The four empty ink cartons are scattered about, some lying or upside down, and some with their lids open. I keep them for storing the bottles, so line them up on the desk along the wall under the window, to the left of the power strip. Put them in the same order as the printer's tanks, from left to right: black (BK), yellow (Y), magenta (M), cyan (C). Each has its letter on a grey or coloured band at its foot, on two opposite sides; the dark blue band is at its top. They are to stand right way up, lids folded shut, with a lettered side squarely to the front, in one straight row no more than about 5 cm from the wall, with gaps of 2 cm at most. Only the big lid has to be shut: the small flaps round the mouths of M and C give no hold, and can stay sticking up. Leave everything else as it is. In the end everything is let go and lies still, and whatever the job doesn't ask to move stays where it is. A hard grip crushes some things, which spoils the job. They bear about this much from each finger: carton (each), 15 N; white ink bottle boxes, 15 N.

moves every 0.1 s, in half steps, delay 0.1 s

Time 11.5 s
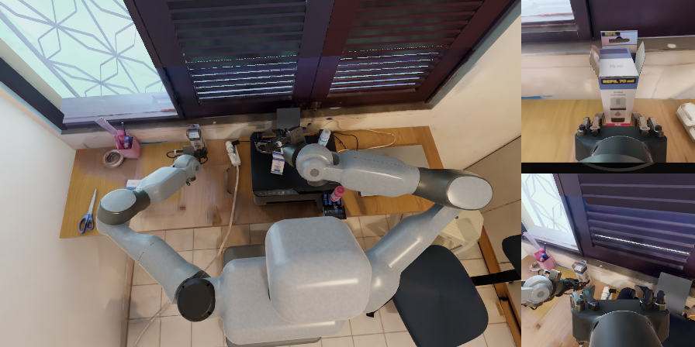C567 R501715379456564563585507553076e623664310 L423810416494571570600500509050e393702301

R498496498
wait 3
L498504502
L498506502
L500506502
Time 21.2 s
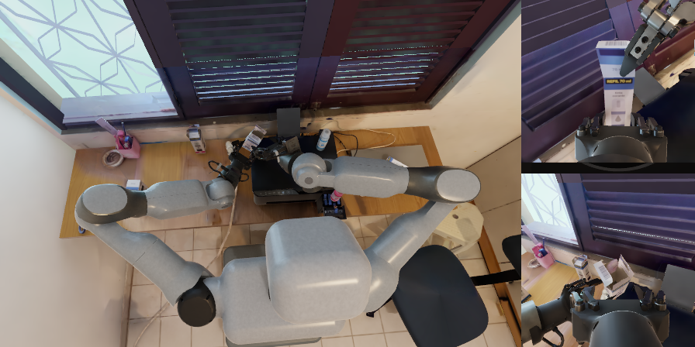C567 R499728379455563563584507553076e622669315 L490751390531537588584534457049e398671298

R516480525
R516484527
R516492529
R516498531
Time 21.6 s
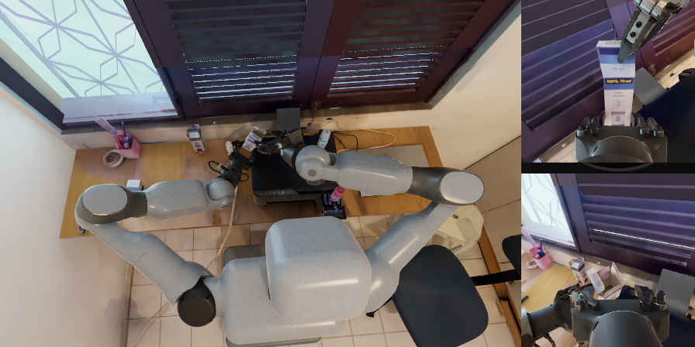C567 R502725384455563563584507553076e624670314 L490751390531537588584534457049e398671298

R512510529
R510518527
R506524523
R503526518
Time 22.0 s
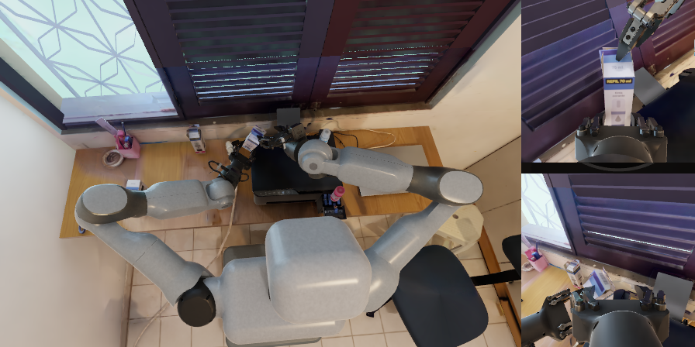C567 R504727390455563564584507553076e624671314 L490751390531537588584534457049e398671298

R499524512
R497520508
R498512504
R500508500
